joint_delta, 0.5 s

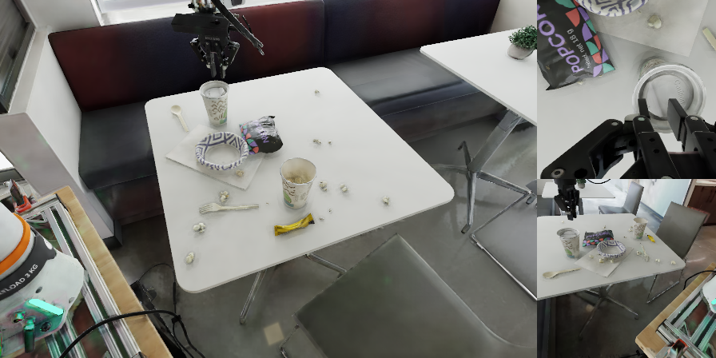R joints 22 25 1 -105 -2 131 -13, 591 257 189, 0 -1 -100, -59 80 -1, 24. Camera 173 -435 624, 44 49 -75, 75 -66 1

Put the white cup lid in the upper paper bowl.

R491534504541504492498501
